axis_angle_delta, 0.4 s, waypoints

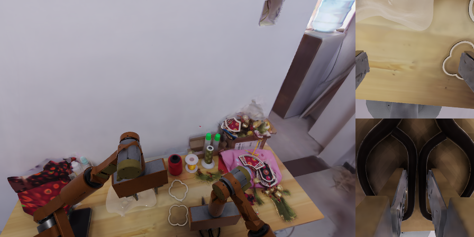R 495 -102 15, 0 0 -100, 14 -99 0, 12. L 560 122 134, 1 0 -100, 33 -95 0, 60. Base. Camera 291 -4 720, 75 3 -66, 2 -100 -2

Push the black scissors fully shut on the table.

right position: -0.1 0.1 0.0; rotation: 0.89 -0.42 -0.15 0.2; gripper: 2.6
left position: 0.0 0.0 0.0; rotation: -0.01 0.98 -0.20 0.8; gripper: 6.0
base: -0.1 0.0 0.0
